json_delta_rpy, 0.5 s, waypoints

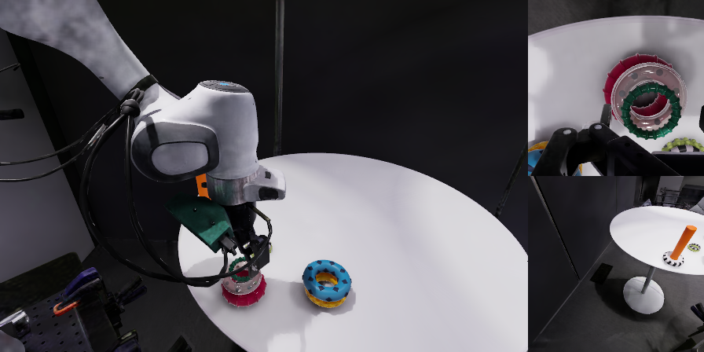R 422 -169 80, 0 0 -100, 0 100 0, 81. Camera 190 -492 494, 60 64 -48, 72 -69 -2

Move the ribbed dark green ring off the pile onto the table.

{"arm": {"position": {"x": 8.9, "y": 1.0, "z": -4.7}, "rotation": {"roll": -0.6, "pitch": -3.0, "yaw": -0.3}, "grip": 0.91}}
